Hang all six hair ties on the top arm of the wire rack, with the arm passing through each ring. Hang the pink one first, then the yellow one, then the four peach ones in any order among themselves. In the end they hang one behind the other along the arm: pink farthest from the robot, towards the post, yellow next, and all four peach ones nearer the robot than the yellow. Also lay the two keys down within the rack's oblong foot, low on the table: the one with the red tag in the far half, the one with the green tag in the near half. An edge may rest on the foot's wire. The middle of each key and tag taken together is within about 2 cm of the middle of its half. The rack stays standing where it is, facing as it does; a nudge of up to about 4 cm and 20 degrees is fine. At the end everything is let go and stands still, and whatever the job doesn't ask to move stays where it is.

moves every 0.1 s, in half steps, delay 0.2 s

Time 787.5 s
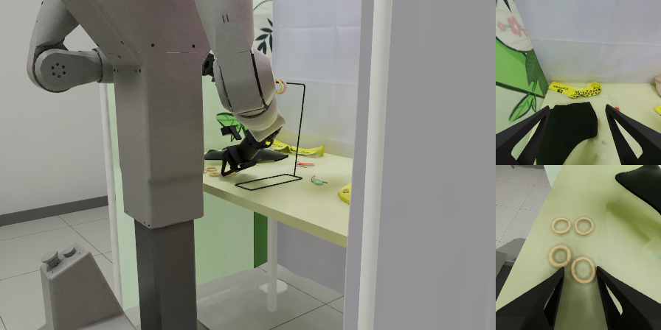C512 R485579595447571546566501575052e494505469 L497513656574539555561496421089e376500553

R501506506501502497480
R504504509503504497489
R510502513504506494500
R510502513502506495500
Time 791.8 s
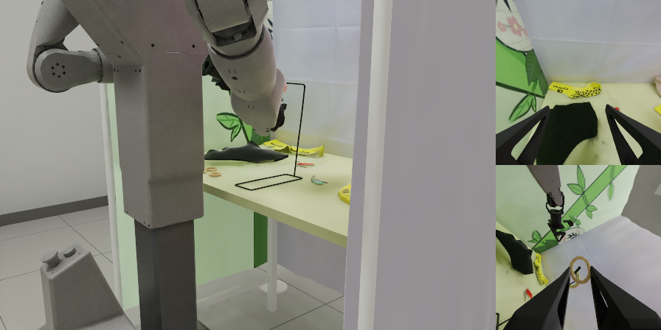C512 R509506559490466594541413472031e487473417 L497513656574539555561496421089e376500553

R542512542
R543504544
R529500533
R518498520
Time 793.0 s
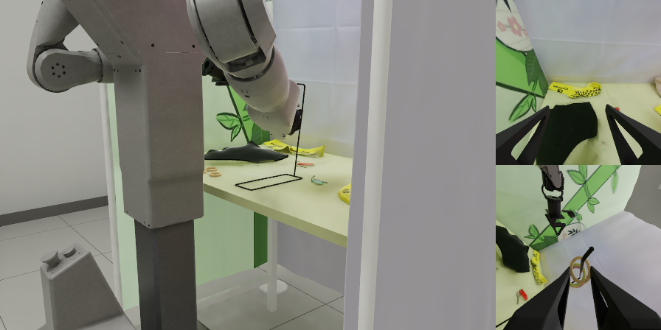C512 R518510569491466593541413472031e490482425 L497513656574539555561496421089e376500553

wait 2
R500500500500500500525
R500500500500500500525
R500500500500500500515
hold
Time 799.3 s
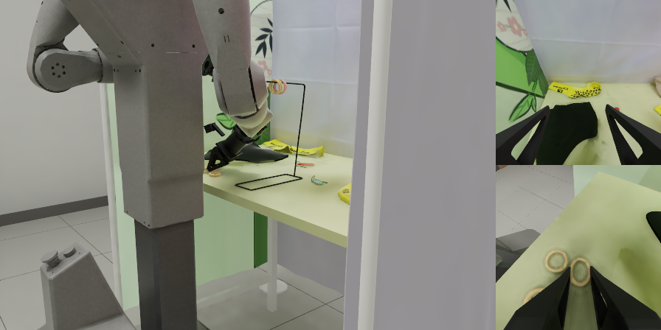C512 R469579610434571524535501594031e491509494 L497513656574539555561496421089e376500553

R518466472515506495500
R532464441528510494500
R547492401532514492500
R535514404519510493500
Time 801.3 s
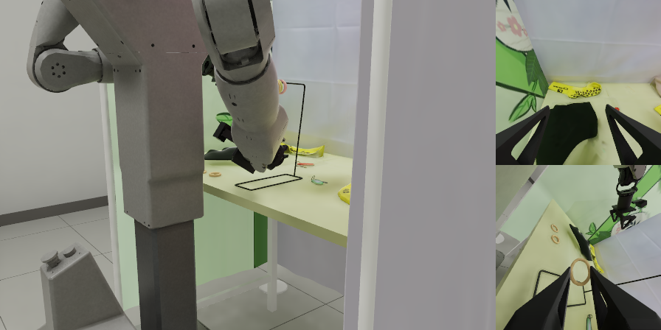C512 R498547555475507597550416519031e490476420 L497513656574539555561496421089e376500553

R490368483537514494500
R491368485536514492500e504454465
R494370487536516492500e506458471
R496372486533514491500
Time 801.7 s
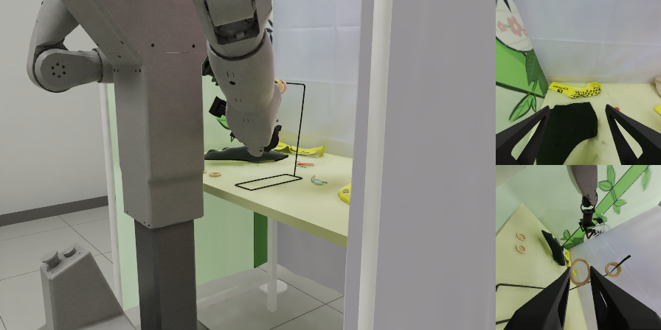C512 R499522551486482597545411491031e490468412 L497513656574539555561496421089e376500553

R510420502522508494500
R520464519512504497500
R524494524
R523498520
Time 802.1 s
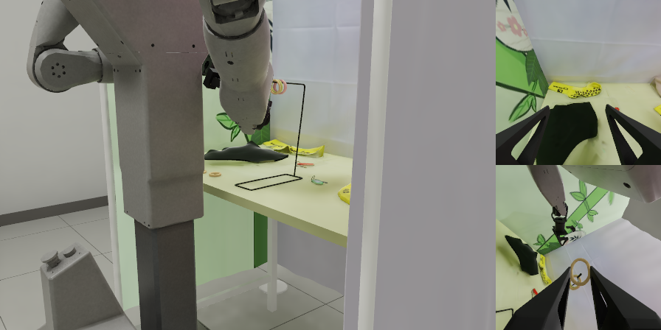C512 R499505551490467594541412474031e490464410 L497513656574539555561496421089e376500553

R511500510
R506502504
hold
hold
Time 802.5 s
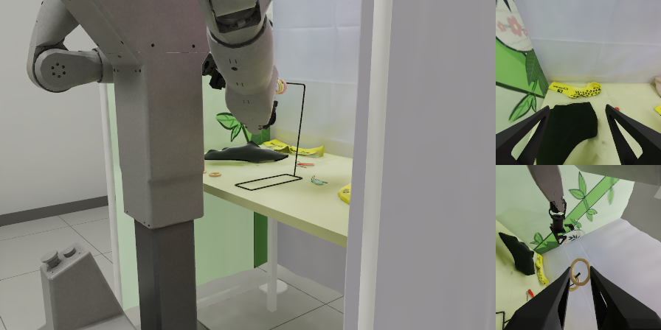C512 R502504554490466594539412473031e490466411 L497513656574539555561496421089e376500553

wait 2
R506500504
R510502508
R520504519
R527504529
R532504531
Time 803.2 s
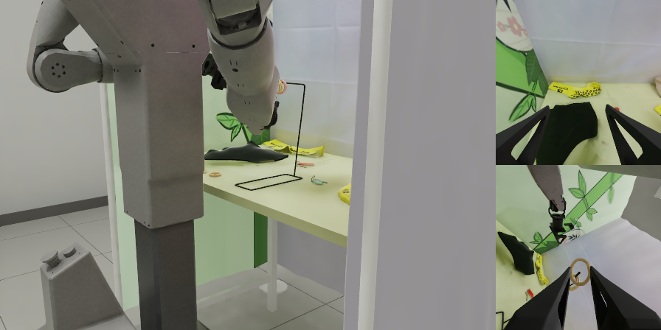C512 R504505555490467594540412473031e490468413 L497513656574539555561496421089e376500553

R532506531e484534527
R531512530e482536528
R529514530
R528512531
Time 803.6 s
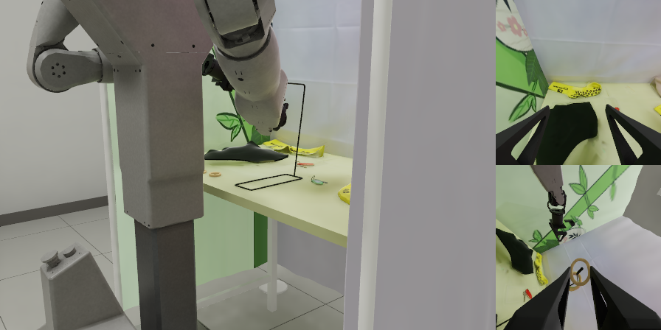C512 R510507561490466594540412473031e490473417 L497513656574539555561496421089e376500553

R531506530
R526500523
R519500518
R507500510
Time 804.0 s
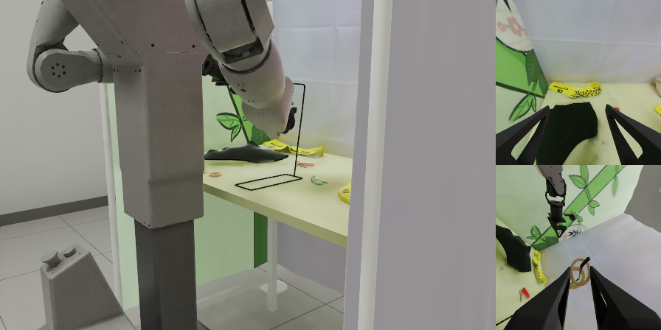C512 R515509566490466594539412473031e490478422 L497513656574539555561496421089e376500553

R502502504
hold
hold
R500500500498500501525
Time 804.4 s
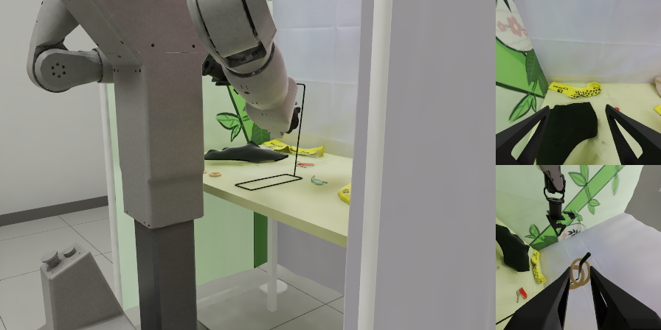C512 R516509567490466594539412472031e490480423 L497513656574539555561496421089e376500553

R500500500500500500525
R499500498500500500516
hold
hold
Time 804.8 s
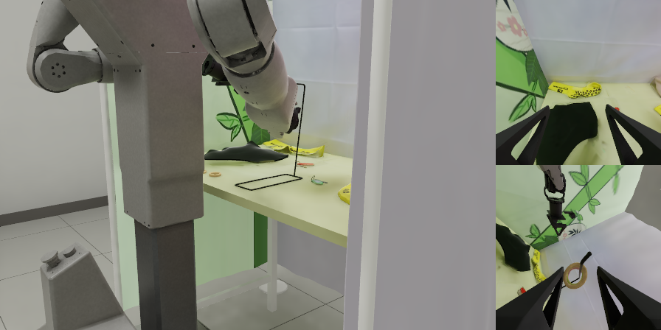C512 R516509567491467594540412473055e490480423 L497513656574539555561496421089e376500553

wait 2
R513510499
R524520495
R537538485495500503509
R545546477489502505509
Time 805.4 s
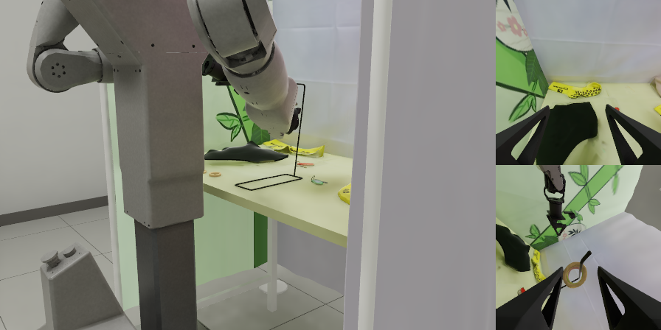C512 R517511567491467594540413473055e491479423 L497513656574539555561496421089e376500553

R522544457472504515506
R498538439457504522500
R466532427449502528500e536392415
R449540429445500530500e549388425
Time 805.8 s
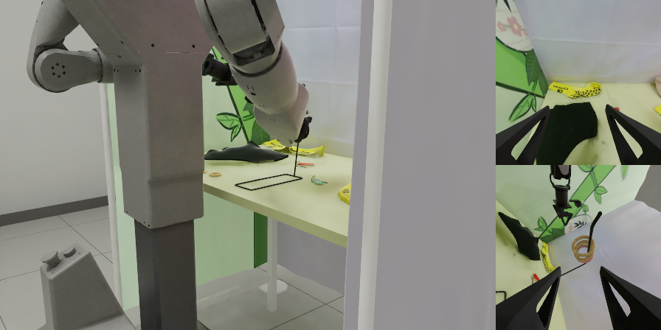C512 R524518561496481598547413485063e495474419 L497513656574539555561496421089e376500553

R445544457445498530500e548416451
R440546479447494529500e541446474
R433550513454490524500
R437548536461490520500
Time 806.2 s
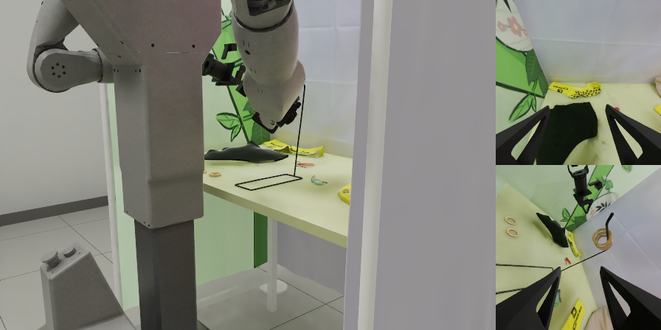C512 R514528551495519598564425518063e500461410 L497513656574539555561496421089e376500553

R436552561465488520500
R438550575467488520500
R442550589471488518500
R468528568483494510500
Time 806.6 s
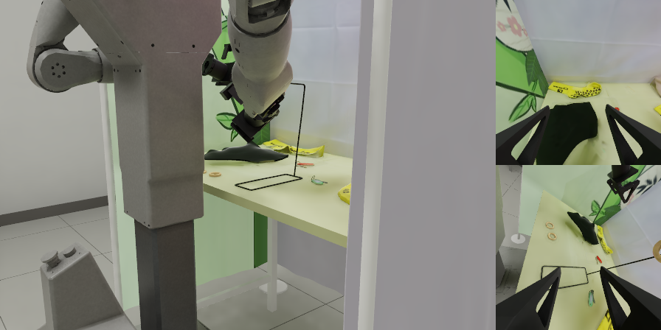C512 R496542561479547586571447546063e500469416 L497513656574539555561496421089e376500553

R468532570483494510500
R475526542485494507500
R462536561483490510500
R473522550488494508500
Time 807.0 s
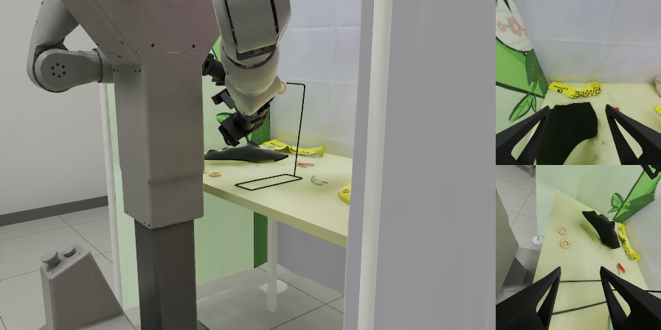C512 R489550570472556578572458556063e496481426 L497513656574539555561496421089e376500553

R462538561481492511500
R474524549486494509500
R460536561481490511500
R473524550488494508500
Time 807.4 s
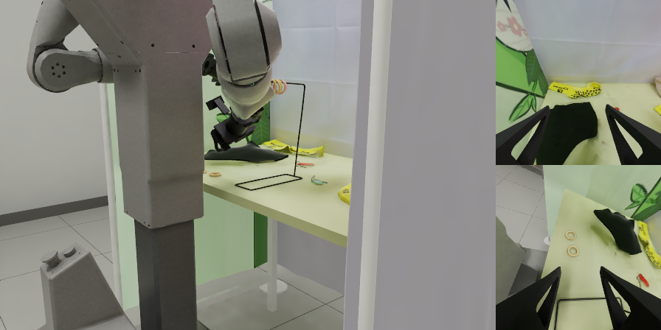C512 R481557579463563568571471565063e494490437 L497513656574539555561496421089e376500553

R462538561483492510500
R470524549486494509500
R460538561481490511500
R471522551488494508500
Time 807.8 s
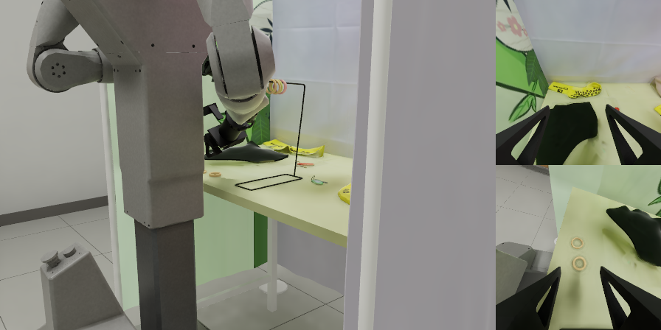C512 R472564589454568557568486572063e492499453 L497513656574539555561496421089e376500553

R464538561480492509500
R468522550486492509500e505524573
R476528538489486505500e518518567
R485520534497482503500
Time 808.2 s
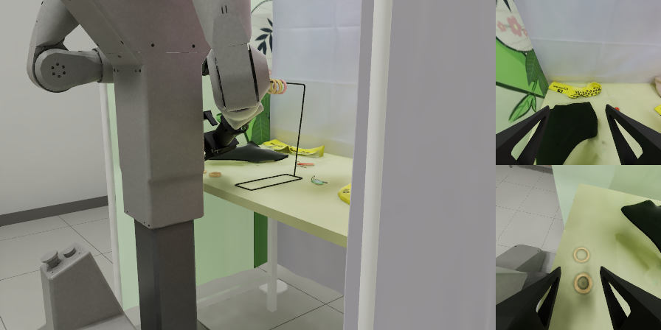C512 R466571596447571546565498576063e492504464 L497513656574539555561496421089e376500553

R496520520498484501500
R501514513499490498500
R501502506500494500500
R498502501
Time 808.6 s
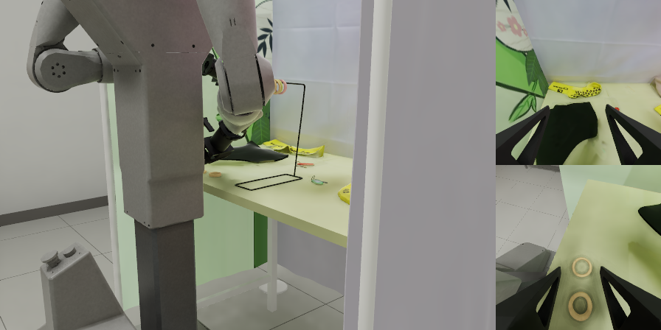C512 R464573601442571540557500582063e494506474 L497513656574539555561496421089e376500553

hold
hold
hold
hold
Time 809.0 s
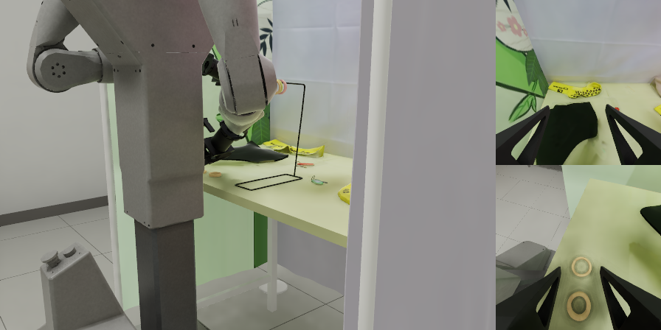C512 R464574600442571539556500583063e495506475 L497513656574539555561496421089e376500553

R498508505
R495518509
R492522510
R489518510
R492512506
R495508504
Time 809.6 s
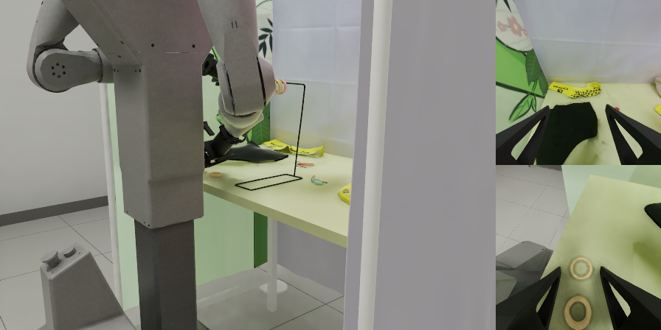C512 R462577601441571539556501583063e494507476 L497513656574539555561496421089e376500553

R498506505
R497506503
R497506503
R498506501
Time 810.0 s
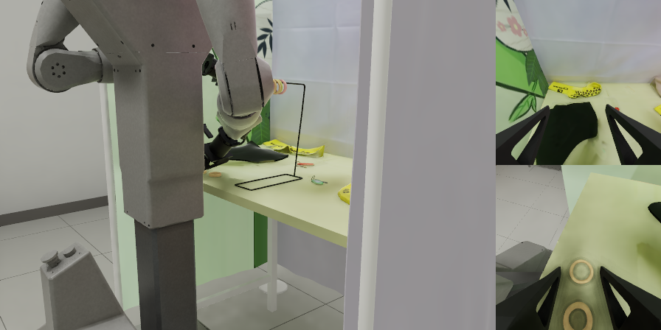C512 R462579602441571539556501583063e493507477 L497513656574539555561496421089e376500553

R501504502501500497468
R499504503499500498468
R502504504501502497479
R507504506
